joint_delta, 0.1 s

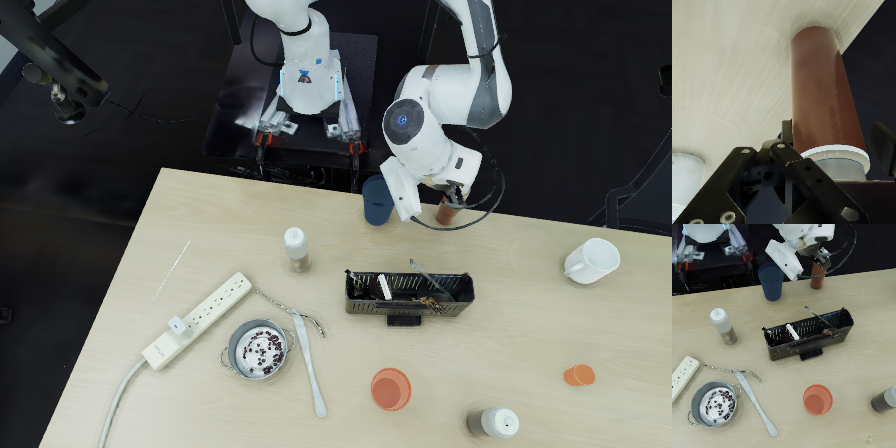R joints 41 13 3 -142 66 150 -129, 303 376 115, -20 46 -86, -93 -37 1, 59. Camera 817 164 893, -46 -5 -89, -11 99 0

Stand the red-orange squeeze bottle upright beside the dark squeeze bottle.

R500503504503505510501459
